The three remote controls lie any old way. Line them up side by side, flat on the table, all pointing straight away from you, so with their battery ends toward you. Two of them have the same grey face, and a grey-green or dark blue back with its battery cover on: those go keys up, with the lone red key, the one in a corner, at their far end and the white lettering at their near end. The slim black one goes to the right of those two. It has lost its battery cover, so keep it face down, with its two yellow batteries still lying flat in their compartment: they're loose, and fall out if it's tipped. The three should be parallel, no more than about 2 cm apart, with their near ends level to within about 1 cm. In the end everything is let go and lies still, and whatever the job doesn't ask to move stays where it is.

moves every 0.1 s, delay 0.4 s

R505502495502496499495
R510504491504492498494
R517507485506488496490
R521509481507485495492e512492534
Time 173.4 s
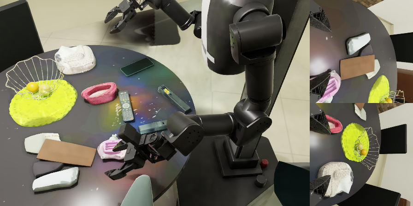C547 R434705563424558470464500593092e551698561 L449740401421559516519498598092e576699424

R522510480508483495489e512490536
R523511482509483495492
R524511480508483495489
R524511480507483494493
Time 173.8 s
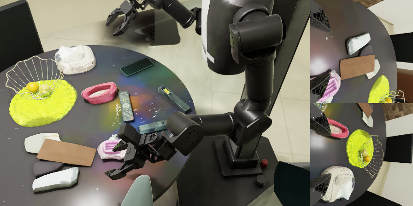C547 R440707557433564463449496586084e553696568 L449740401421559516519498598092e576699424

R524511480507483494495
R523510480507483494500
R524511479507483494500
R524511480507483494500
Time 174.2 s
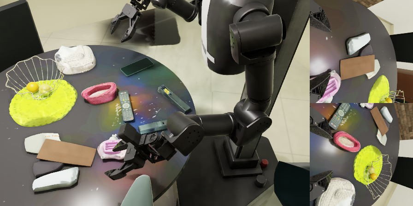C547 R449712549448573456429492570072e556692581 L449740401421559516519498598092e576699424

R525511480506483494500
R524510480506483494500
R524511480505482494500
R524512480505482494500
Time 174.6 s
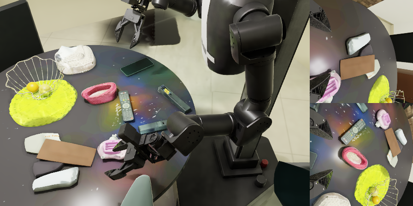C547 R459716541466582453414493550071e554687589 L449740401421559516519498598092e576699424

R525514482505483493500e483483517
R526513481504483493500e481482517
R525514484504483494500
R527515482503482494500
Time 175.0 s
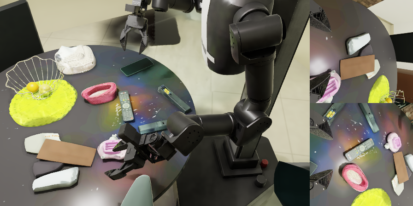C547 R470721533485587454404498526071e549682595 L449740401421559516519498598092e576699424

R528516482502482493500
R527516483502483493500e483491503
R516510491501490496500e486489506
R515511493500490497500
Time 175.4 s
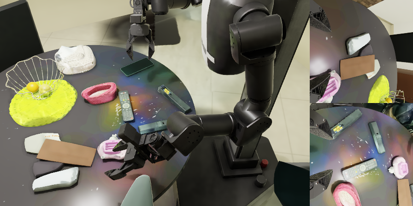C547 R481727525505590457400506501071e543678599 L449740401421559516519498598092e576699424

R523515488499486496500
R520512490500489496500
R519513491498490497500e495496503
R522517489496486498500e497495504
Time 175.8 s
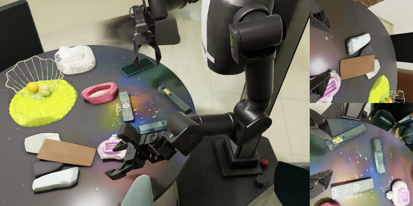C547 R489731520519590460402513482071e539676600 L449740401421559516519498598092e576699424

R519515495498489498500
R519516495496491499500
R521519494493489501500
R521518497495491500500
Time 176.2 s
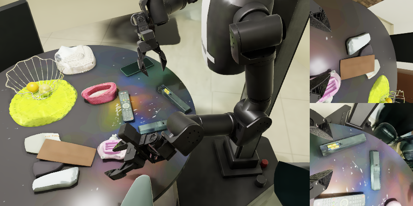C547 R500738515532587462409516461071e538675600 L449740401421559516519498598092e576699424

R517515499496494500500
R514513499495494502500
R513513500496495502500
R510511501497497501500
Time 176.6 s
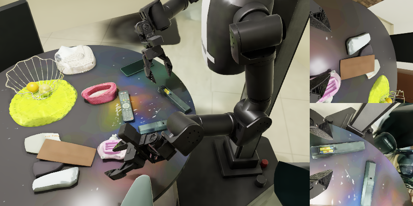C547 R507744512536584459415511448071e541675601 L449740401421559516519498598092e576699424

R508508501498498500500
R506507501498498501500
R505506500498498501500
R506506502499498501500
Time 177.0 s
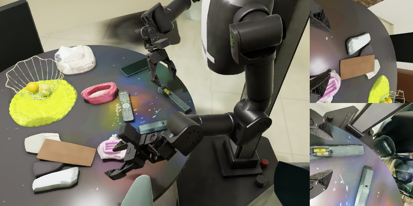C547 R511748511536583457419505442071e543675602 L449740401421559516519498598092e576699424

R505506501498498501500
R505506501498498501500
R504505501
R503503501
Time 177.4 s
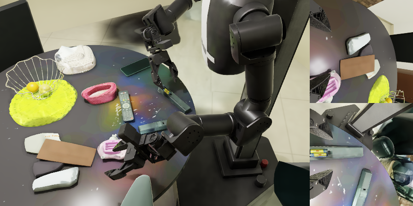C547 R513750511536582455421501439071e545674603 L449740401421559516519498598092e576699424

R501502501
hold
hold
hold
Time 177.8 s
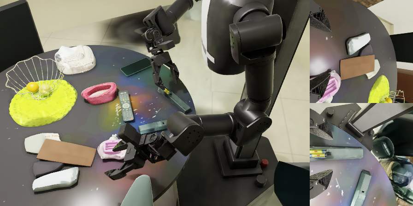C547 R514752511536581454421500438071e545674603 L449740401421559516519498598092e576699424

hold
R504512498
R507524496499498500500
R511532493
R509533492
R506521494
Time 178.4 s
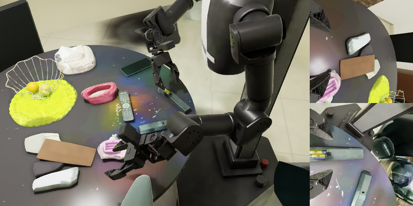C547 R514754511535582455421500438071e545675602 L449740401421559516519498598092e576699424

R504513495500500499485
R501512496500500500485
R501508496500499500460
R500503498500500500460
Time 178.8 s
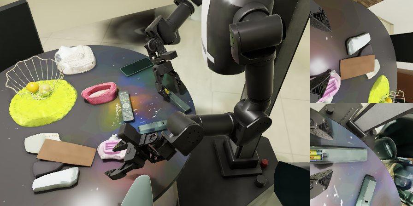C547 R518765509537581455422500437071e546679598 L449740401421559516519498598092e576699424

R499500499499500500460
R500500499500500500460
R500499500500500500460
R499498500500500500460
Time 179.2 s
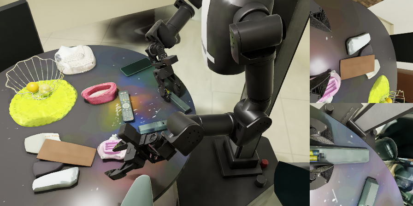C547 R518769508537581455423500437043e546681597 L449740401421559516519498598092e576699424

R499492500
R500485499
R499478499
R500474499
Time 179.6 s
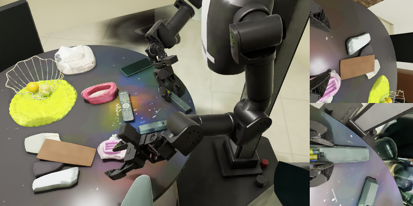C547 R518769508537581455423500437043e546680597 L449740401421559516519498598092e576699424

R499483499
R500494499
hold
hold
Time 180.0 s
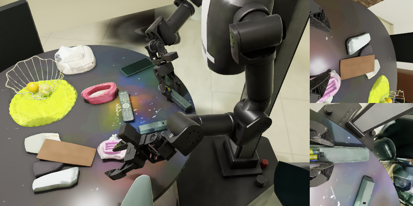C547 R518761508537581455423500437043e546679599 L449740401421559516519498598092e576699424

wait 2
R498498500500505500490 L501499504498504500494
R496496502500509500490 L502498507496508499494
R495497504500513500490 L504499511492512498489e508492467
R494499505500517500490 L504499514490515498492e509490461
R495500506500519500490 L506501516490517498489
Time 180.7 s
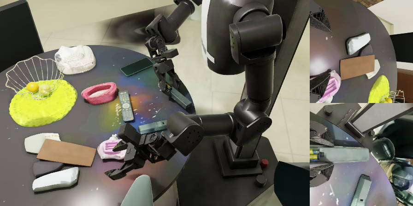C547 R518760508536581454421500439043e547677601 L449740401421559517521499598092e577699422

R495500506500519500490 L506501517491517498492
R495500506500518499490 L506503515491517498490
R494500506499518499490 L506502515490517498493
R493501506500518500490 L507503515490516498495
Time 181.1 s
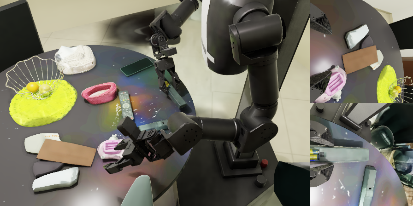C547 R515759510523581447409500460043e553674604 L451739407427564525540510591080e579696411

R494501507500518500490 L506502516491517498500
R494500505499519500490 L505501516491517498500
R494500506500519500490 L505502514490517499500
R494499506500519499490 L506502516491517499500
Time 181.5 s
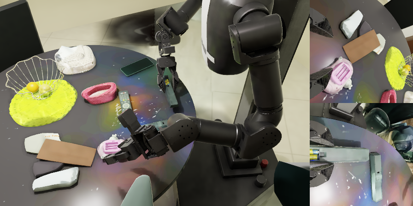C547 R511759513506581442401500489043e561672607 L454740414437570534563520575070e578691400

R494499506499518499490e528505491 L507503515491517498500
R493499507500519500490e530506488 L506502514491517499500
R492500507500520500490 L506502514491517499500
R492498506499519500490 L508503514491517499500
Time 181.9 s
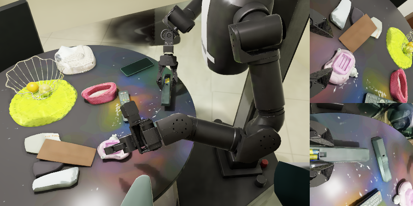C547 R508760515492581442401500514043e569671606 L456741420446575538578527557070e575687393

R492499508499519500490 L507502515491517499500
R492498508500519500490 L508503514491517499500
R492498508500519500490 L508502515492517500500
R491497507499519500490 L509502514492517500500
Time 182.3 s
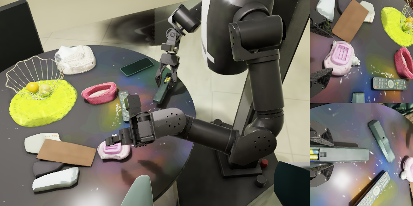C547 R504760519476581447409500541043e580673601 L459741426457581540589531532070e571683387

R491498509499519500490 L509502514491517500500
R490498509499519500490 L508502514491517500500
R491498510500519500490 L509502515492517500500
R490498510500519500490 L509503514491516500500
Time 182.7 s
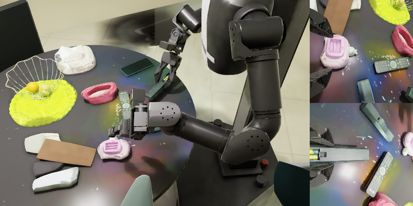C547 R500759523461581457426500567043e591677591 L463742433469587539594533501070e565679382

R490498509499519500490 L510503514491516500500
R492507507499515500490 L511502516492517500500
R495516505500510500490 L511501515492517501500
R499520504500505500490 L511502515491517501500
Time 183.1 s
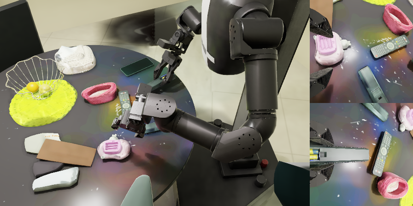C547 R497759527452582468444500583043e598679581 L466743438477591534592532478070e560678381

R499517500 L512502515491517501500
R501510499 L512502517492517501500
R500503499e495500508 L512502517492517501500
Re494500510 L513502517492517502500
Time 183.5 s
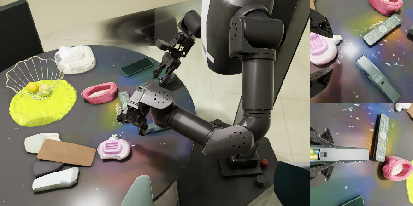C547 R494763530447581475458500591043e601682573 L471744443484595527584527452070e555677382

L513502517492517502500
L515503517491517502500
L514503517491517502500
L516504518492517501500
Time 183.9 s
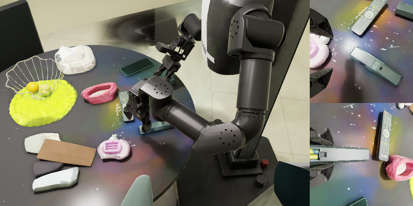C547 R494766530447581475458500591043e601682573 L476745450488598518569521430070e551678383

Re496500507 L514505516492516502500
Re495499508 L509503511495510502500
L508503509496508501500
L507504508495508501500e490499504
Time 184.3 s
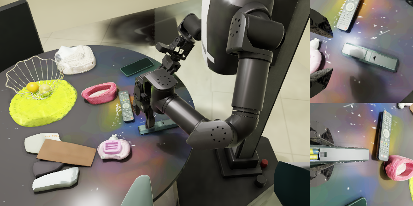C547 R494766530447581475458500591043e600682575 L482747455489599508549512414070e547679386

L508505510495508501500e489498504
L506504506496507501500
L505504505498505501500
L502505503498503501500
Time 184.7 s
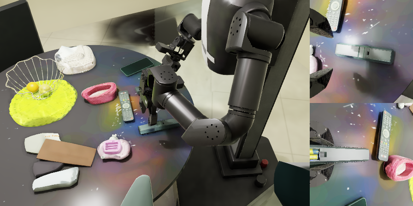C547 R494766530447581475458500591043e599682576 L486749460488599502536506407070e545680389

Re496499506 L502505503498502500500
Re496499507 L502505502498502500500
L502505502498503501500e494497500
L502505502e493496499
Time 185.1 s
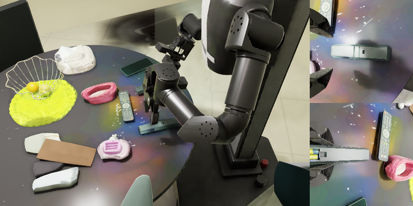C547 R494766529447581475458500591043e599681576 L488751461487599498529502404070e542680390

L500502500
hold
hold
hold
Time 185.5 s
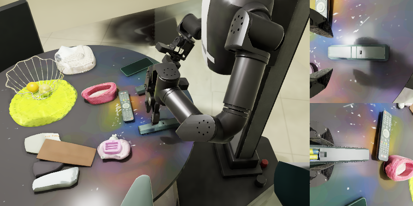C547 R494766530447581475458500591043e599681578 L489753463486599497526500404070e541680391

hold
hold
hold
R501503499 L497512500
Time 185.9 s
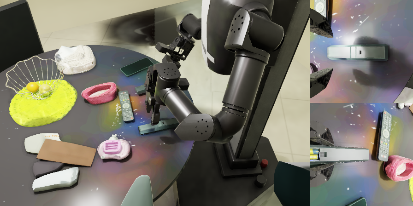C547 R494766529447581475458500591043e599681578 L489753463486599497526500404070e540680391

R501505499 L495524500500499500500
R501505500 L497531500
R500503500 L499533500
R500502500500499500514 L501526500499500499489
R500501500500499500505 L502518500499500499489
R500499501 L502509502500500500460
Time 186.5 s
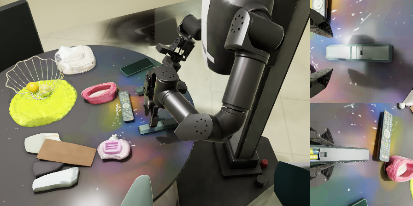C547 R495767529447581475458500591043e598681578 L486760462485599496527501404070e540681392

R501498500 L502504501500500500460
R501494500 L502501502501500500460
R500491501 L502501502501500499460
R499485502 L502500502501500499460
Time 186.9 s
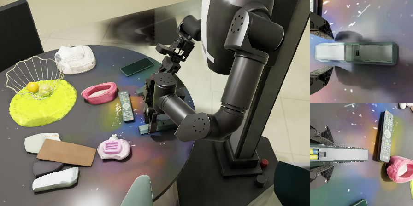C547 R494768529447581475457500590048e598681578 L486768462485599495528499404052e540682394

R500480502 L502499502500500499460
R492477498499500504522 L502495502
R485479495498500506522 L501492502
R486484495498499506517 L499491501
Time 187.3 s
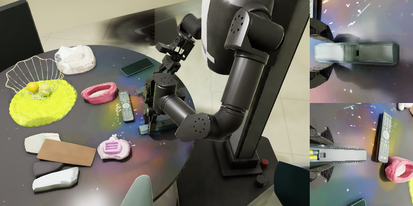C547 R495764529448581474457501590048e599681578 L486768462486599496528500404047e540682395

R487486496498499505507 L498492500
R492490498499499503500 L498493500
R490486497499499504500 L498485500
R487481496498499506500 L497476500
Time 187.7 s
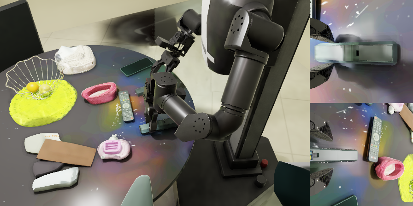C547 R490756527442577472457500590068e599680579 L487767462487599495528499404047e540682394

R491487498499500504500 L496482501
R498497501 L497493501
hold
hold
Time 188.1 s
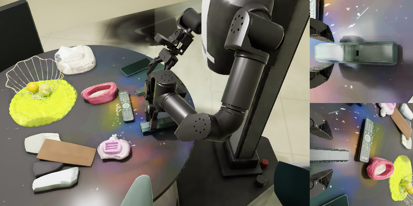C547 R486750525438572469455500589070e599680580 L487761462487599495528499404047e540682394

hold
hold
R500496499499497503500 L499491504504500499490
R500493498499493507500 L498482509508500498490
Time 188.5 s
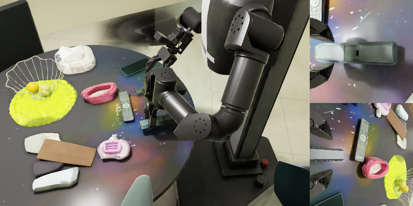C547 R485748525437571469455499589070e599679582 L487759463487599497528500404047e540680392

R504494500500489509500 L495479514513499497490
R506493500500487510500 L494480518517499495490
R506494501500487511500 L494482517517498495490
R506494500500486512500 L493484516517497495490
R506495500501486511500 L495487517517497494490
R505494501501486511500 L494488516516497493490
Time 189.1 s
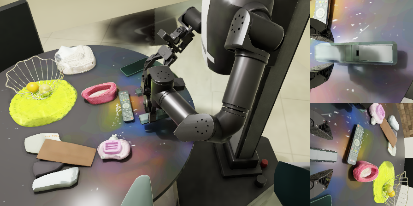C547 R485744523433561458444494582070e599674587 L487752469493599514528516405047e540678390

R504493500500486512500 L495489516517497493490
R504494501500487512500 L493489516517496494490
R503494501500487512500 L494490515517496494490
R501493501500487513500 L496491516517496493490
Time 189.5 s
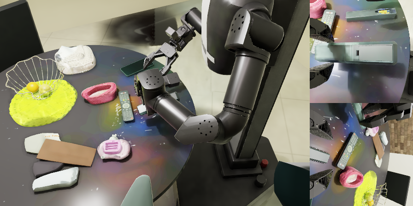C547 R486738521432547443430483569070e598669595 L486746477501592539534536413047e540677388

R501493501501486513500 L496492516517495493490
R502493499501486512500 L496493516517495494490
R501493499500486512500e481510502 L496493515517495494490
R501493499500486513500e480512500 L496493515517495493490
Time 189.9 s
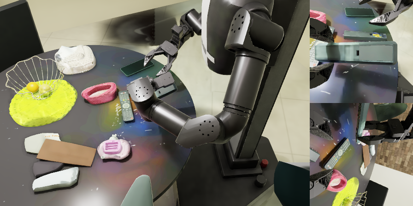C547 R487734520437533430422469555070e593668599 L483741484506578562543554427047e539677388

R499493500500487513500 L496493515517495493490
R499492499500487513500 L496493515517495494490
R499492498500487513500 L496494515517495494490
R499494498500488511500 L496495514515495494490
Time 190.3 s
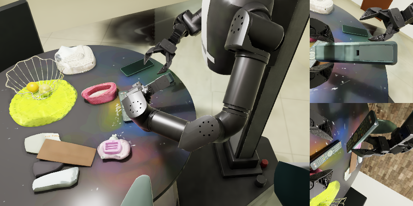C547 R489728518450520416420452536070e583672601 L481736492507557582553567449047e539680392

R498497500500492507500 L497498509510496496490
R498497499500494506500 L498498507509497497490
R500497498500493506500 L498497507509497497490
R500497498500494506500 L498498508507497497490
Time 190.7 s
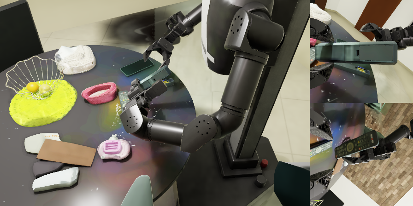C547 R489725517462512408424439524070e575676601 L480733497505538592561572467047e539683396

R499498499501495505500 L498497507507498497490
R499498499500497503500 L499497505505499498490
R499498498500497503500 L498499504504498499490
R501499496500496504500 L498497505506498499490
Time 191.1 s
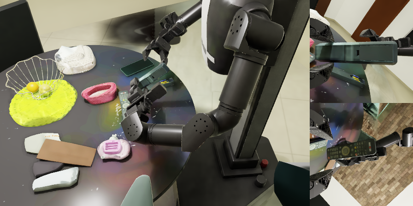C547 R489723516471508405428432516070e568679600 L479731500502525597565573479047e538685401

R500498496500495504500 L500499505506498498490
R499499498500497502500 L500500503503499498490
hold
hold
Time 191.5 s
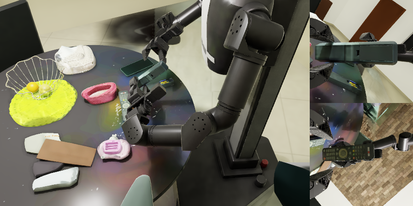C547 R490722515475507403431429513070e565680599 L478730502501519598566573486047e538686404

hold
hold
hold
hold
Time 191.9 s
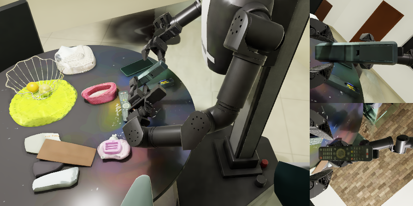C547 R489722514477506403432428511070e563681597 L478730503500516599568573488047e537687406

hold
R499501488
R497502477
R499499481500500500500
R498498484
R498500484
R498499484
R498499487
R498498489
